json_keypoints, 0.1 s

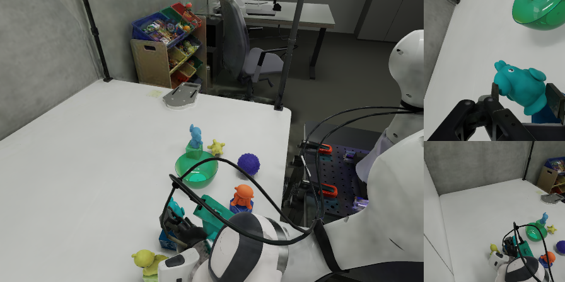R 521 282 145, 64 -63 -44, -65 -14 -75, 57. Camera 347 554 663, 22 -73 -65, -96 -29 0
{"arm": {"points": [444.1, 357.5, 196.8, 546.3, 287.5, 173.4, 496.6, 276.5, 115.8]}}

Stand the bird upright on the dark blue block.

{"arm": {"points": [455.4, 371.5, 170.4, 548.9, 297.5, 147.3, 526.3, 287.5, 118.6]}}
